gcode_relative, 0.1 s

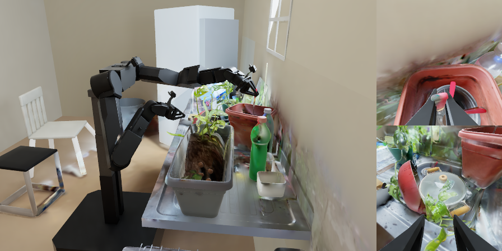R 352 -76 152, 80 48 -36, 51 -86 -1, 40. L 729 -94 278, 77 -34 -54, -43 -90 -5, 10. Camera 545 -1481 608, -10 93 -34, 99 11 0

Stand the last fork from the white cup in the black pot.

T1 G91 G1 X0.0 Y0.0 Z0.0 A0.0 B0.0 C0.0 S39.4
T2 G91 G1 X2.2 Y-0.8 Z-16.5 A0.2 B-0.1 C-0.5 S0.0
